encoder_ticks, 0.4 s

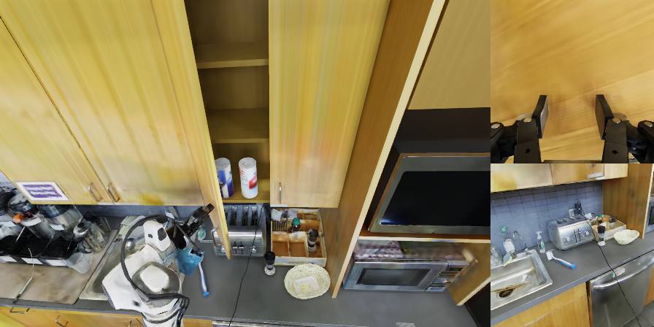R joints -5 -24 41 -105 -64 114 18, 505 234 689, 85 -50 -15, -10 -45 89, 49. Camera -2 37 1286, 79 9 -61, 6 -100 -7
1996,1774,2520,852,1319,3344,2252,49

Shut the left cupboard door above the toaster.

1991,1746,2430,805,1306,3436,2245,50
